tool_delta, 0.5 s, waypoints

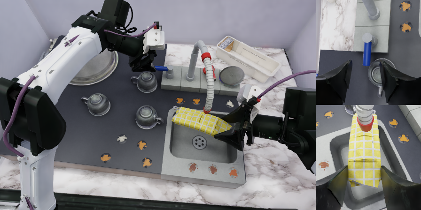R 182 522 247, -82 42 40, 45 2 89, 57. L -16 496 478, 81 57 13, -3 27 -96, 48. Camera 695, 0 85 52, 100 0 0

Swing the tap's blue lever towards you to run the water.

R498504492500506500459 L476500534500500501493
